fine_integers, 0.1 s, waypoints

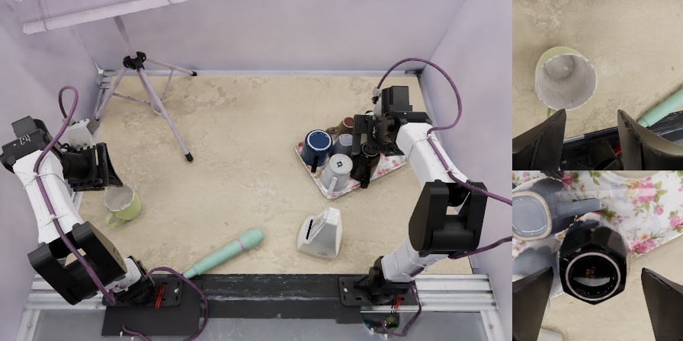R 364 -312 116, 44 -3 -90, -7 -100 0, 83. L 228 374 186, 40 -30 -86, 1 -94 33, 46. Camera -152 18 966, 47 -1 -88, 0 -100 0
36379,-31200,11588,30377,-1030,7131,8330,22783,37387,18624,27509,1101,5778,4628

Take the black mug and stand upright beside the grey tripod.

36379,-31200,9988,30610,-975,6502,8017,24771,33381,19624,26321,1234,5598,4714
